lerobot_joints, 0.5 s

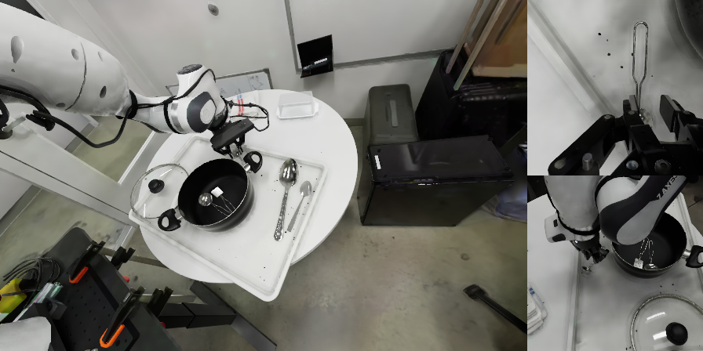R joints -12 69 16 -80 -27 144 -46, 679 31 49, -2 0 -100, -90 44 2, 30. Camera 391 -463 604, 35 49 -80, 52 -81 -26
{"j1.pos": -11.8, "j2.pos": 68.8, "j3.pos": 16.4, "j4.pos": -79.9, "j5.pos": -27.1, "j6.pos": 144.4, "j7.pos": -46.2, "grip.pos": 34}

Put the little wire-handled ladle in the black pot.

{"j1.pos": -11.2, "j2.pos": 73.2, "j3.pos": 15.9, "j4.pos": -76.0, "j5.pos": -27.2, "j6.pos": 146.0, "j7.pos": -46.9, "grip.pos": 34}
